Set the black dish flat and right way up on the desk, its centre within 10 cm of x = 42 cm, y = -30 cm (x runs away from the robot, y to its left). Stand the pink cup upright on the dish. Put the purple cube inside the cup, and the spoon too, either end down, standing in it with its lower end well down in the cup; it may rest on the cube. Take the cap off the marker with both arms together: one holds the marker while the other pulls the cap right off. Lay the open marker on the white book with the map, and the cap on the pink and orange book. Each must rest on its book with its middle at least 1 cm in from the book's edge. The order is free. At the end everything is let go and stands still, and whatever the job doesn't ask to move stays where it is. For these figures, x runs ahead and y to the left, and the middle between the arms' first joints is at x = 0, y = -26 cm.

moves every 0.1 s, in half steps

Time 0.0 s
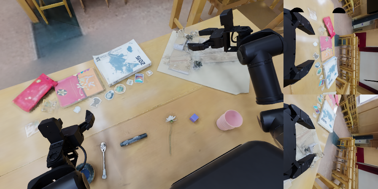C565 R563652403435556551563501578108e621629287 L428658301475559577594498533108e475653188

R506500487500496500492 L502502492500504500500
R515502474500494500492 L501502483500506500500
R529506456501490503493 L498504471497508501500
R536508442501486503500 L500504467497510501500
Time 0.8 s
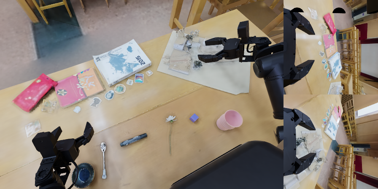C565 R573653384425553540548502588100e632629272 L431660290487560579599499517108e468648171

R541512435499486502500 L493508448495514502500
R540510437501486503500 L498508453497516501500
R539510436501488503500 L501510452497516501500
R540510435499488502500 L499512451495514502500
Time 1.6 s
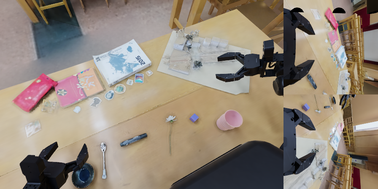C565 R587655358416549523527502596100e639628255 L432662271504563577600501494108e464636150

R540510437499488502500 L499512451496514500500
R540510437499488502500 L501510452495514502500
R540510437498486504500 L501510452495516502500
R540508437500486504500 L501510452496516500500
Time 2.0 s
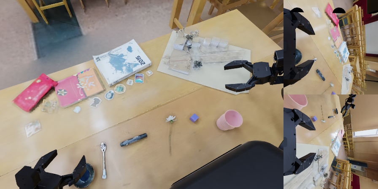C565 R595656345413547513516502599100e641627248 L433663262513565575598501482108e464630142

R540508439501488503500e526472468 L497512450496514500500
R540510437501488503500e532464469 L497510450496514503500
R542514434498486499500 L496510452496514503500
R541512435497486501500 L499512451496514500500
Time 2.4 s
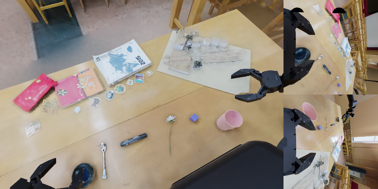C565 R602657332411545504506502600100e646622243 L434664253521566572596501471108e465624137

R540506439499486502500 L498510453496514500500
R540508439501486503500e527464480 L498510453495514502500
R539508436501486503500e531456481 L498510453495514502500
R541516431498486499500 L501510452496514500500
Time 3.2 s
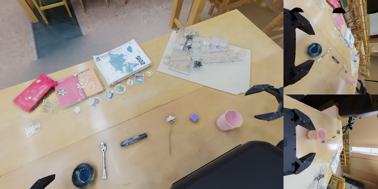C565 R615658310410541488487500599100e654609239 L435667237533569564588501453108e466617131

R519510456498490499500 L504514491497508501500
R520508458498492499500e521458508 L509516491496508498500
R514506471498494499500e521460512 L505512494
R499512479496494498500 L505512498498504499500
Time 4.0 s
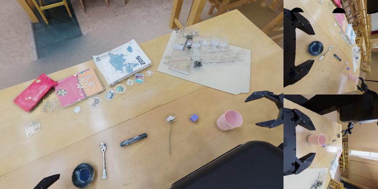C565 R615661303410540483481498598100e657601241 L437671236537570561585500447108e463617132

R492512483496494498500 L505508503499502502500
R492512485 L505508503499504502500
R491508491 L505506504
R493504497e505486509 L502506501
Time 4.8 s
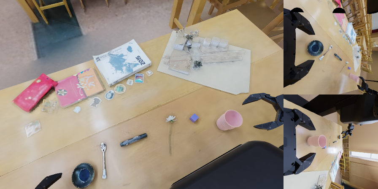C565 R613663301410540481479500598100e659597243 L438673237538571560584501446108e463617132

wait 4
R490504498 L503506504
R483508494500504500500 L507510508
R466516488498508499500 L515518516
R455524483498512499500 L517524519
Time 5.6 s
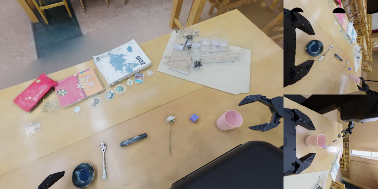C565 R608665300410541485483499599100e659597241 L439676239537571560584501446108e463618133

R449524483500512500500e499492478 L520528523
R448524484499512502500e499496478 L520528523
R451522486497506501500 L518524522
R454520490497504501500 L515522520
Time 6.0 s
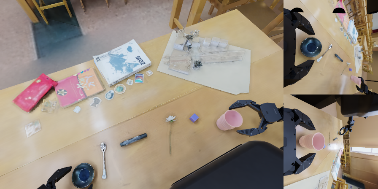C565 R598670297409541491490500599100e659596237 L443681243538571560584501446108e462620134

R466512497 L508518515
R475508497 L508512511
R488504501500500500460 L504506506498500499460
R496502500500500500460 L501502503498500499460
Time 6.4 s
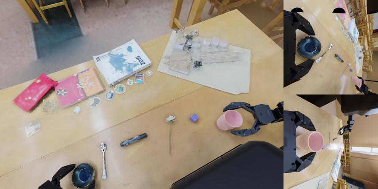C565 R594671297409541491490500600087e658597237 L444684245538571559584500446099e461621136

R499500502500502500460 L499498502500502500460
R499500502500502500460 L500498500500500500460
R500500500500500500460 L500496500501500498460
R502500501500500500460 L500496500501500498460
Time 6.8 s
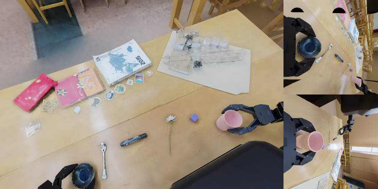C565 R593671297409541491490500600077e659597237 L444683245538571559584500446093e461621135

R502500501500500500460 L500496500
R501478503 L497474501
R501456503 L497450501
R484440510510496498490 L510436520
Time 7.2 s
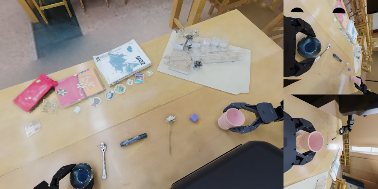C565 R593666298409541491490499600077e659594236 L444678245538571559584499446092e460621135

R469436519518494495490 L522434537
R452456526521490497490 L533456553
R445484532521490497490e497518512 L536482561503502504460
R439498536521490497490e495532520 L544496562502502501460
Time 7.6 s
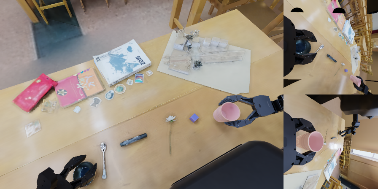C565 R584660303411545492484486598077e660592236 L450671255537571560585500447047e456622138

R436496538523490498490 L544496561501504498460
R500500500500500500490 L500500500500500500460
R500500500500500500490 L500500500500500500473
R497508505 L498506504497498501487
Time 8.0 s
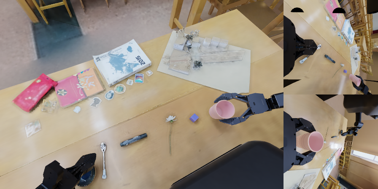C565 R581661305412547493483481597077e659594238 L452672259537571559585500447000e454624141

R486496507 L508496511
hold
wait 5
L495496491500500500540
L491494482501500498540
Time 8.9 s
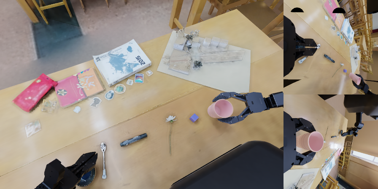C565 R580660306412547493482480596077e659595239 L453671259538571559584500446015e454624141

L477490465501500498540
L467490452500498500540
L462496445499498502540
L466502446500498500540
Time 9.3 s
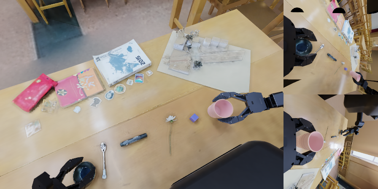C565 R580660306412547493482480596077e659595239 L447669250538570560584501445066e458621136

L474504466498498499540
L479508470498498499535
L480508471500500500523
L481510469500500500512
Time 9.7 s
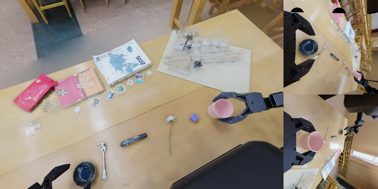C565 R580660306412547493482480596077e659595239 L443670244538571560584500445105e461619134

L485508475
L485508480
L488508483
L489508486
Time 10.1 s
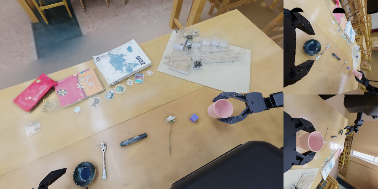C565 R580660306412547493482480596077e659595239 L441672241539570560584501445108e462618133

L489508486
L490506484
L492506485
L493504490
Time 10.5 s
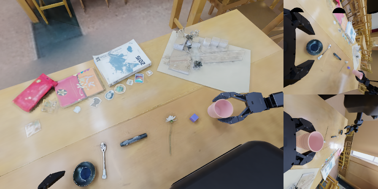C565 R580660306412547493482480596077e659595239 L440673239539570560584500445108e463618132

L495502496
L497502496
L497502496
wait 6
L504506506
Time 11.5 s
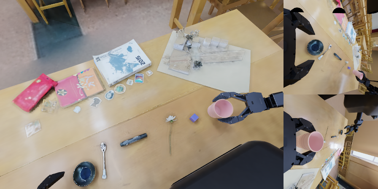C565 R580660306412547493482480596077e659595239 L440673238538571560584500446108e463618132

L508514511
L516526523
L521536530
L523536531
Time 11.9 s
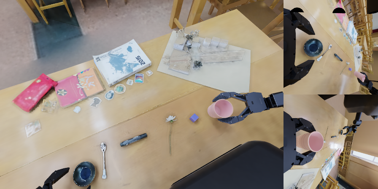C565 R580660306412547493482480596077e659595239 L442679242538571560584501446108e462620134

L522532528
L517524521
L512516517
L507508510501500498460
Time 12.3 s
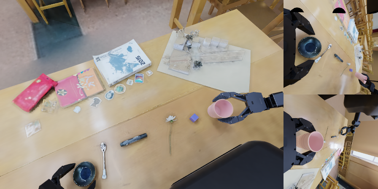C565 R580660306412547493482480596077e659595239 L445683246538571560584500446106e461622136

L505502504501500498460
L504500502500500500460
L503500504500500500460
L504500502500500500460
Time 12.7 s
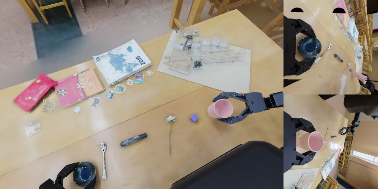C565 R580660306412547493482480596077e659595239 L445683246538571560584500446090e461622136

L504500502500500500460
L502500501500500500460
R491500505503498499490 L502478501
R482500509507498499490 L500454500
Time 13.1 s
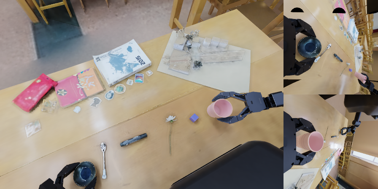C565 R578660307412547493481479596077e659595240 L445681246538571559584500446090e461622136

R473500516512496499490 L508440517
R466502520512494497490 L516440532
R474500514510494498490 L517454530
R470500517512494499490 L520478538
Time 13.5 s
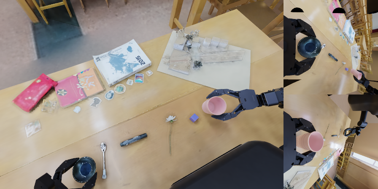C565 R573661310413549494478472593077e659597243 L448672251538571559584500446090e458622137

R460502523514494498490 L529494551
R451500528517492497490 L540496561
R451500528517492497490 L542498562
R453500529517492497490 L542498562
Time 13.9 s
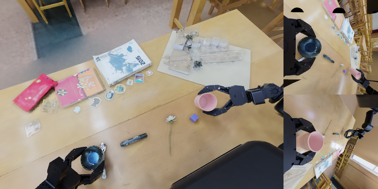C565 R564661316415552496473462588077e658600250 L455672262538571559585500447090e453626144

R451500528517492497490 L542498562
R451500528519492498490e489520537 L539498563
R452500526519490498490e487520536 L539498563
R451498528517492497490 L540498561
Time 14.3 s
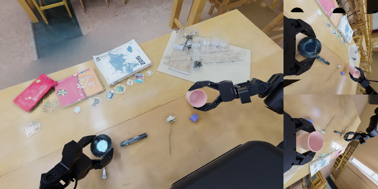C565 R554662321416554498467452581077e656602258 L463673274538571559584500447090e447632154

R452500531517492497490 L540498561
R451500528519492498490 L540498561
R453502529517492497490 L539498563
R453500529517492497490 L539498563
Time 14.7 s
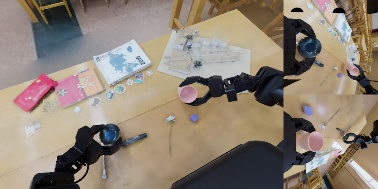C565 R545662327417556501462443573077e654603267 L470673286538571559584500446090e445637167

R453500529517492497490 L539498563
R453502529517492497490 L539500563
R455502530517492497490 L539500563
R454500532519492498490 L537500562
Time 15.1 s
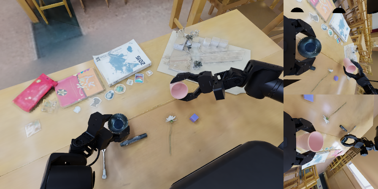C565 R536663333418558503457436563077e650603277 L478673298538571560584500446090e445642182

R452500531519492498490 L537498562
R452498533519492498490 L537500562
R450496532517494497490 L538500560
R450496532517494497490 L536500559
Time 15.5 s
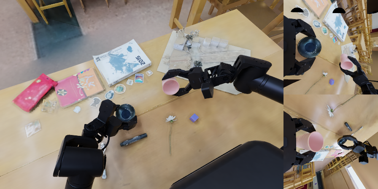C565 R527663339420560506452430552077e644609282 L486673310538571560584500446090e448645195

R449496529518492500490 L536500559
R468496520511496501490 L521500536
R474496517506498501490 L519502531
R476500518507498499490 L519504535
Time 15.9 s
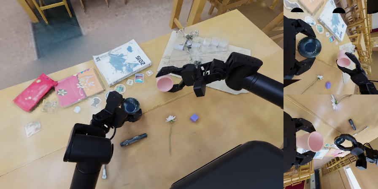C565 R520663343420560508450426545077e639614285 L491674319538571560584500446090e451645204

R474500514509496500490 L522500537
R482500509506498501490 L511500523
R489500506 L505510513
R491500505 L503518508
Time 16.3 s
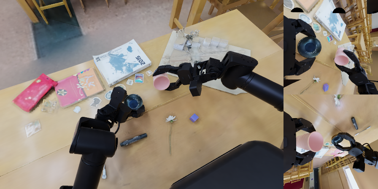C565 R517663345420559509449425542077e636616286 L493675323538571560584500446090e453646208

R493500506 L502520505
R494502504 L503518504
R494502504501498498490 L502516505
R494502504 L503514504
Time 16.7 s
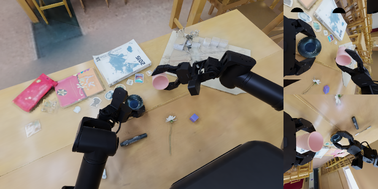C565 R516663345420560509448425541077e634617287 L494678324538571560584500446090e454646208

R494500504 L502514505
R495502502 L503512504
L502508501
hold
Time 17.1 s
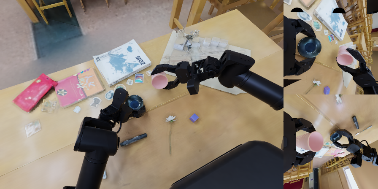C565 R515663346420560509448425541077e633618288 L494680324538571560584500446090e455646208

hold
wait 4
L499504502
L499510502
L500514500
